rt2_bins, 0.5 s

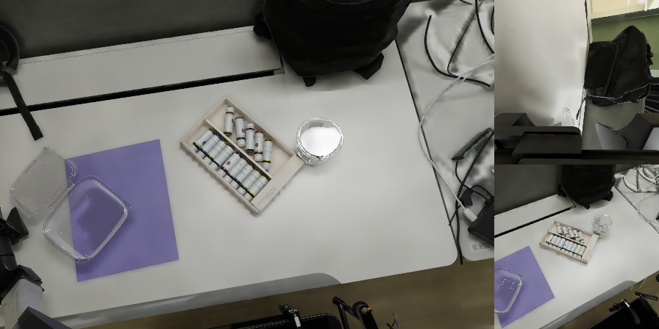R 545 395 55, 88 36 -30, 27 12 96, 71. Camera 251 -164 1089, 27 -5 -96, -18 -98 0

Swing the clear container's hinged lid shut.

0 132 123 126 128 128 128 6
